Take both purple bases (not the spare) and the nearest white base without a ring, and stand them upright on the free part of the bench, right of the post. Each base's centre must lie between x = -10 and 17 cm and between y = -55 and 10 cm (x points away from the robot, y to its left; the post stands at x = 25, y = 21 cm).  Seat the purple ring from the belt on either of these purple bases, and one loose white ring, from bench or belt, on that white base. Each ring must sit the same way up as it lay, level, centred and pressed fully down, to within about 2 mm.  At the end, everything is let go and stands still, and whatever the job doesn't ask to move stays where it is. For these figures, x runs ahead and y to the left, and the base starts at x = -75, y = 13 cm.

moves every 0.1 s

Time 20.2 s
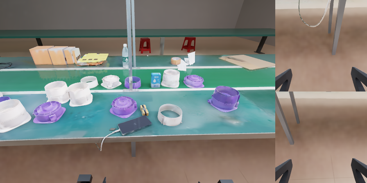C531 R575659325503535594600499498089e567649165 L452658331502535594600500498089e454650171 E500531

R500486500499500500500 L500496498 B500500502
R499473499497500500500 L497494495
R499462500 L497492494
R499460502499499501500 L497493494498500500500
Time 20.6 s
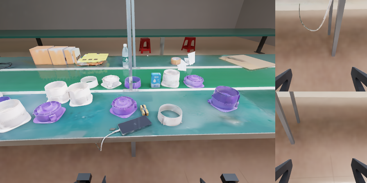C531 R575649324502538593600499498089e567650167 L453654330502534594600500498089e454650171 E500531

R500463501498499501500 L497494494
R500463500498500500500 L497492495
R499462501498500500483 L497492495498500500500e493499498
R499463501497499501483e510509523 L497493495e492500499
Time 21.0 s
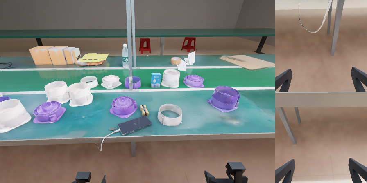C531 R575635324502542591600501498076e568652173 L453650329503535594600500497089e454650171 E500531

R501462501497499500492e512510528 L496483495498500500482
R502463500496500499500 L496475495498499500482
R501475501 L496481497499499500492
R500474500496499498500e626481534 L496479499
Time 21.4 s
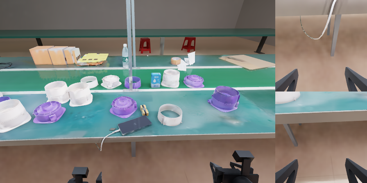C531 R576624325502543590600502496071e579654181 L453642327503537593600500497071e452650172 E500531

R501466498493498498500e636472549 L496474498
R502455498492498498500e638465565 L495466499
R502446498491498497500e643454580 L496460500
R502440497489498496500e621448575 L496464500499499500500e491496515
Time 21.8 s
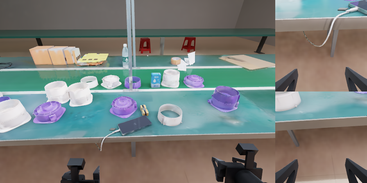C531 R576617326501544590600505496071e601650189 L453629327502537593600500498071e452651176 E500531

R503437495490496496500e605438566 L496465500e490484511
R503446494489498495500e581437550 L497476500
R504447494491497495500e566436539 L497473499
R502463496491498494500e542446523 L497481498
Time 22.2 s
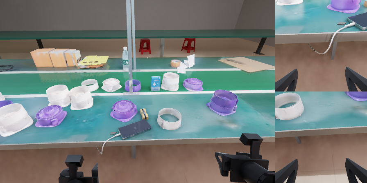C531 R579607328499551586600504499071e624641204 L454623329500537593600500500071e454649180 E500531

R503466498495497496500e528451513 L497476498498500500500
R501476499495500497500 L496483498e491465494
R500474498498499499500 L497475499e490466498
R499481498495501499500 L496481499
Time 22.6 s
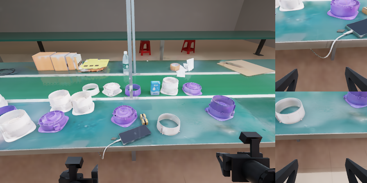C530 R578605324499553585600502501071e629636202 L452624324500537593600500500071e451647174 E500531

R500477498497499500500 L496476498
R501482499495501498500 L497484498
R500477499497498499500 L497476498497500500500
R501482499494501498500 L497481498
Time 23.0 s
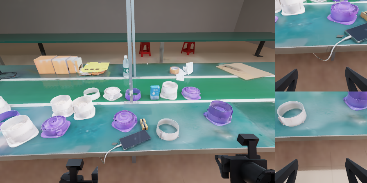C531 R579613324498556583600502501071e629640201 L453633324500539592600501499071e451651173 E500531

R502475499497499499500 L497475499
R502481499496500499500 L497481499e489464494
R499489498495501498500 L497490498e488462491
R502482499496500499500 L497482498
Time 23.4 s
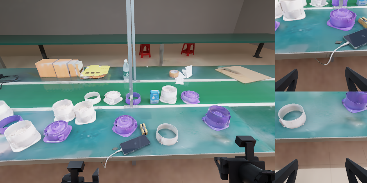C530 R579611325499558582600501500071e629634202 L452630326501538593600500499071e447645174 E500531

R500484498495501499500 L496486497
R503475499497499499500 L497474499
R502480499496501498500 L497480499
R501476498497499499500 L497476498
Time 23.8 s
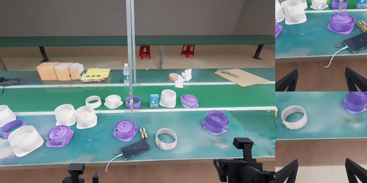C531 R579617322500561579600502499071e628636198 L451636324501539592600500498071e445647170 E500531

R502481499495501498500 L498483498
R500477498496498500500 L497475498498499500500e491466499
R502482499495501498500 L498481498e490465497
R502476498497499499500 L497476499
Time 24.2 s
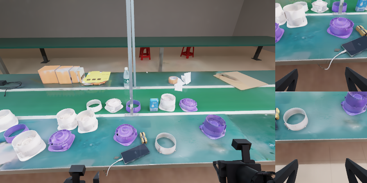C531 R580622322499563578600502500071e631638198 L452641324500539592600500500071e445648169 E500531

R502481499495501498500 L497483498
R500476498497499500500 L496475498
R502481499495501498500 L497480498
R501476498497499499500 L497475498498500500500
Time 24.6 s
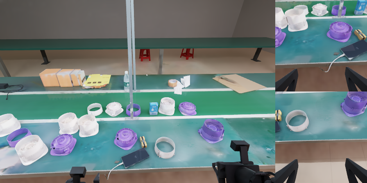C531 R579624322499565576600503499071e628637197 L451643325501540592600500499071e442647169 E500531

R502482498497500499500 L496483498
R500489498495501498500 L497490498
R501482498496499499500 L497481499e493464497
R500484498495501499500 L497486497e493463496
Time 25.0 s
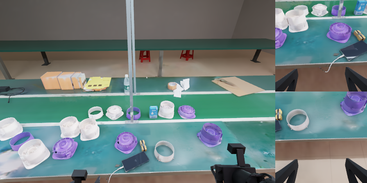C532 R580629323497568573600502501071e632637199 L452648323500541591600500500071e446647167 E500531

R503474499497499499500 L496474498
R501480498495501498500 L497480499
R502476498497499499500 L497476498498499500500
R502481499495501498500 L497483498
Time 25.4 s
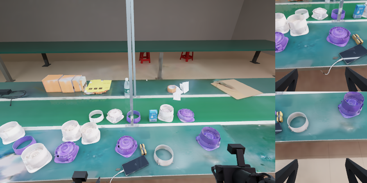C531 R580631323498569572600502500071e631636198 L451650323500541591600500500071e443646167 E500531

R501476498496499500500 L496475498
R501481498495501498500 L497481498
R502475498497499499500 L496476498498500500500
R502481499495501498500 L496483498
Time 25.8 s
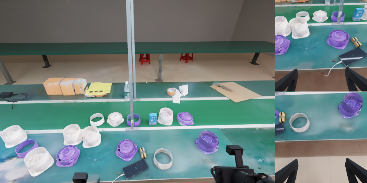C531 R581633324497571570600503501071e633635200 L452652324500541591600500500071e445645167 E500531

R501476498496499499500 L497476498
R502481498495501497500 L497480498
R502475498497499499500 L497475498
R502481499496500499500 L497483498
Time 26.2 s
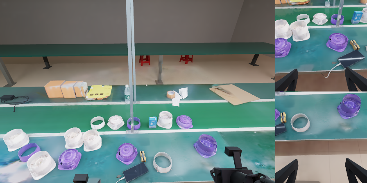C531 R580636323498574568600503500071e630635198 L450654324501541591600500499071e441645167 E500531

R500489498495501498500 L497490498
R501495499496502497500 L497495498
R499496498 L497500497
R499496498e501494499 L497497497e498495499
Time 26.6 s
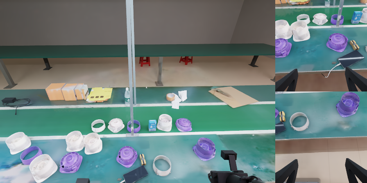C531 R581642324500575566600501499071e631636199 L451661324500542591600500500071e444644167 E500531

R500499498e505499500 L497498498e498502500
R501501498e506501500 L497500499e498505500
R501501498e505503500 L498503499e499507500
Re505504501 L499502499e499507501
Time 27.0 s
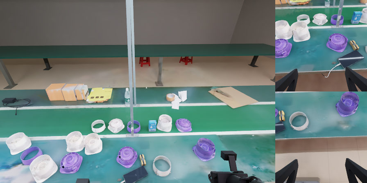C531 R582643324500576565600501499071e631636199 L451661324500542591600500500071e443644166 E500531

Re504505501 Le499508501
Re504505501 Le499508501
Re504505501 Le500508502
E500619
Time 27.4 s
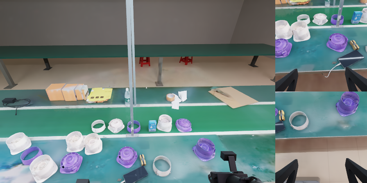C531 R581643324500576565600501499071e631636198 L451662324500542591600500500071e443644166 E500534

E500619
E500575
E500517
hold
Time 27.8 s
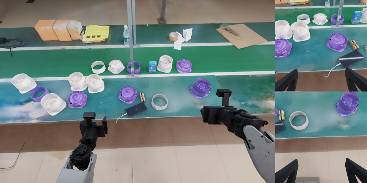C555 R581640320500576565600501499071e630632195 L451658321500542591600500499071e443641164 E500555

hold
B505500501
B510500501
L500498500 B515499500
R500498501 L500498501 B518499500
R500498500 L500498501 B519499500
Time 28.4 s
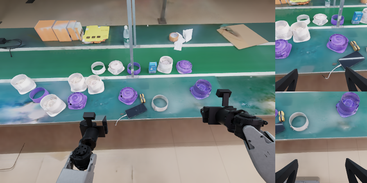C554 R580640324500576565600501499071e630632199 L449658324500542591600500500071e442640166 E500555

R500498500 L500498500 B519499500
R500498500 L501498500 B519498500
R500498500 L501497500 B520498500
R500498500 L500497500 B520498500
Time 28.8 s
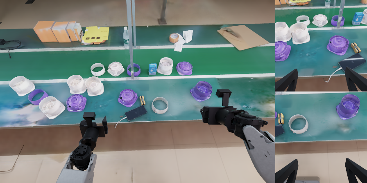C555 R585642321500576565600501499071e635634195 L455660321500542591600500500071e447642163 E500555

R500498500 B520498500
R500498500 B520498500
R500498500 B519498500
R500498500 L500498500 B519498500
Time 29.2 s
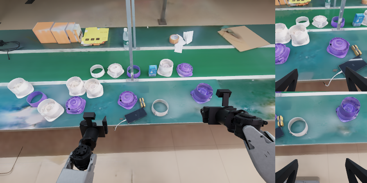C555 R583645324500576565600500499071e632637199 L452664325500542591600500500071e444645167 E500555

B519498500
R500498500 B519498500
B520499500
R500498500 L500498500 B520499500
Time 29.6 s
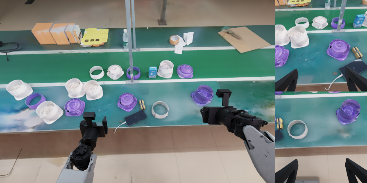C556 R582642319500576565600500500071e632634194 L451660319500542591600500500071e444642161 E500555

R500498500 L500498500 B520499500
B520498500
B520498500
B519498500
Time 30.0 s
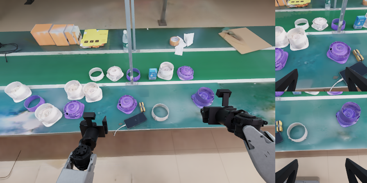C555 R581642323500576565600500499071e630634198 L450660323500542591600500500071e442642165 E500555

B519498500
B519498500
B519498500
B520498500
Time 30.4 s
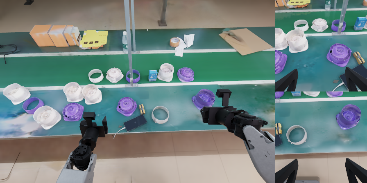C555 R578638324500576565600500499071e628630199 L447656325500542591600500500071e440638167 E500555

R500498500 B520498500
B520498500
B520498500
R500498500 B520498500
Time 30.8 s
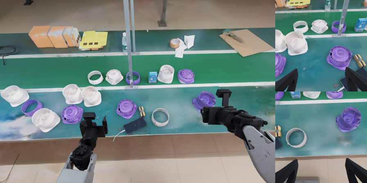C554 R583637326500576565600500500071e633628201 L453655326500542591600500500071e445637168 E500555

B519498500
L500498500 B519498500
B519498500
R500498500 B519498501
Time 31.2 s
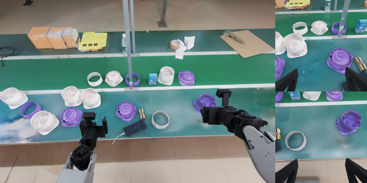C555 R581644322500576565600500499071e630636197 L451663323500542591600500500071e443645165 E500555

R500498500 B520498500
B520499500
B520499500
B520499500
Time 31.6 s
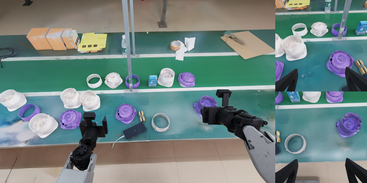C556 R582640322499576564600500501071e634632197 L451659320498542591600500502071e447641162 E500555

B520498500
L500498500 B519498500
B519498500
B519498500
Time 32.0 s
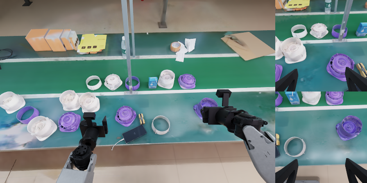C554 R580640323500576564600500500071e630632198 L449658323500542591600500500071e442640165 E500555

B519498500
L500498500 B520498500
R500498500 L500498501 B520498500
R500498500 B520498500
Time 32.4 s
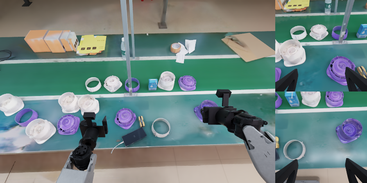C555 R580639319501576564600500499071e629631194 L450658321501542591600500499071e441639163 E500555

B520498500
R500498500 L500498500 B520498500
R499498500 B519498500
B519498500
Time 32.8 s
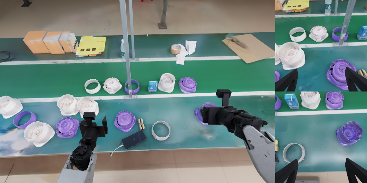C555 R582639322500576564600500499071e631631197 L451658323500542591600500500071e443639165 E500555

R500498501 B519498500
R500498501 B520498500
R500497501 B520498500
B520498500
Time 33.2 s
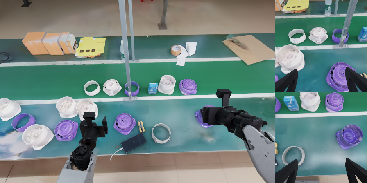C555 R581641321500576564600500499071e631633195 L451660321500542591600500500071e443642163 E500555

B520498500
B519499500
B519499500
B519499500
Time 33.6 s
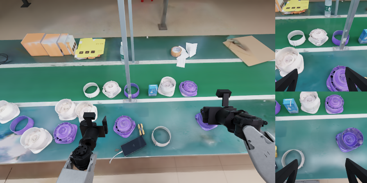C555 R583638322500576564600500500071e633630197 L452657323500542591600500500071e445639165 E500555

B520498500
B520498500
B520498500
B520498500
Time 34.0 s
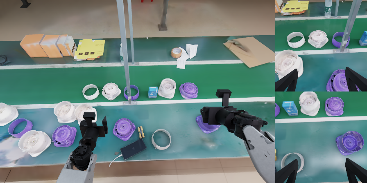C555 R579642327500576564600500499071e628634202 L449660328500542591600500499071e440642170 E500555

B519498500
B519498500
B519498500
B520498501
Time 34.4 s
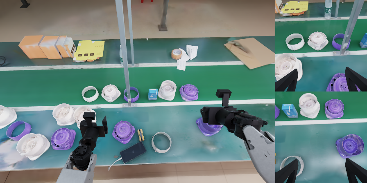C555 R582644318500576564600500499071e632636193 L452662319500542591600500500071e444644161 E500555

B520498500
B520498500
B520498500
B519498500
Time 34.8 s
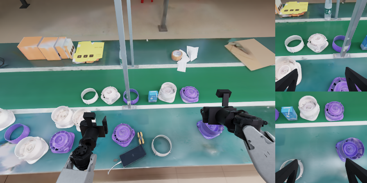C555 R586637321500576564600500500071e636629196 L455656321499542591600500500071e448638163 E500555

B519498500
B519498500
B519498500
B520498500
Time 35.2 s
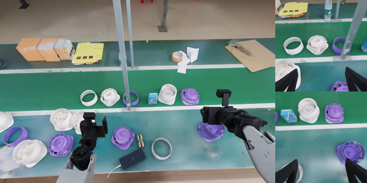C555 R578638321501576564600500498071e626630195 L448657324501542591600500498071e437639166 E500555

B520499500
B520499500
B520498500
B520498500
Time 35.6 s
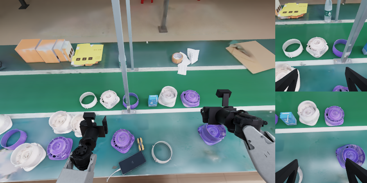C554 R580638326500576564600500500071e630630201 L449656326500542591600500500071e442638169 E500555

B519498500
B519498500
B519498500
B519498500
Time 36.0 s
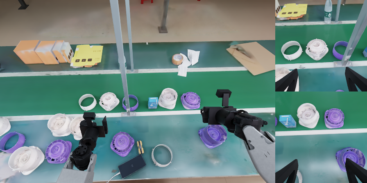C555 R582636326500576564600500499071e632628201 L452654327500542591600500500071e444636169 E500555

B520498500
L500498500 B520498500
B520498500
B520498500
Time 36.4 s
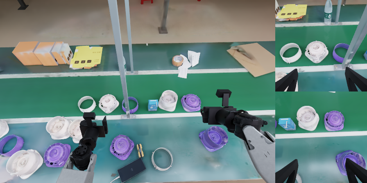C555 R579636326500576564600500500071e628628200 L448654326500542591600500500071e440636168 E500555

L500498500 B520498500
B519499500
B519499500
B519498500
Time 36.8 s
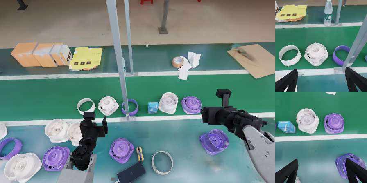C555 R580640323500576564600500499071e629632198 L449659324500542591600500500071e442641166 E500555

B519498500
L500498500 B515498500
B510499500
B505499500
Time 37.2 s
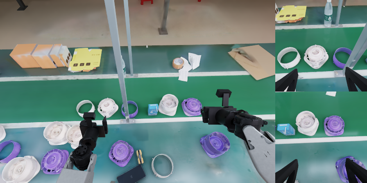C555 R583637325500576565600500499071e633629200 L453656326500542591600500500071e445638168 E500555

hold
hold
hold
R504510507499498500500 L498507510495501500500
R508522515498496500500 L496517521491503501500
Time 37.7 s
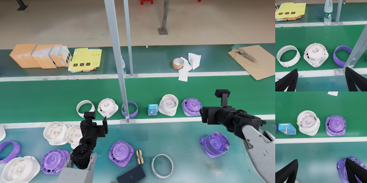C555 R583640326498577564600501502071e635628201 L453659327501547588600500499071e444639171 E500555

R514527521497496499500e535472522 L495519530490504501500
R516525523497497498500e538469527 L493517531490504502500
R516524524497496498500e535469529 L494517530490504502500
R520523526498497497500 L495518530490504502500
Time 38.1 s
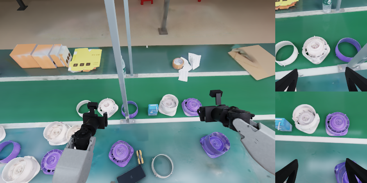C555 R587653334495580559600500508071e646619210 L450668338504560580600502493071e439643187 E500555

R518523525498497498500 L495518530490504501500
R513523524498497499500e517480525 L494517530490504501500e478501543
R512525522498496500500e518477528 L493517530490504502500e475498544
R517521525498496499500 L491517530490504503500
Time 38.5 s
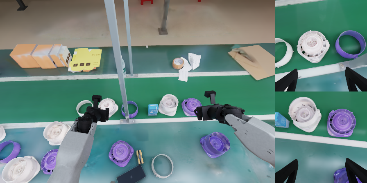C555 R590666341490583554599502515071e650614218 L450677349508571569599501487071e432644203 E500555

R523517529499498497500 L490517530490504502500
R514520526499497499500e505488526 L492517530490504502500
R509525521497496500500e505487527 L493517530490504502500
R513523524498496499500 L492517530491504502500e467482549
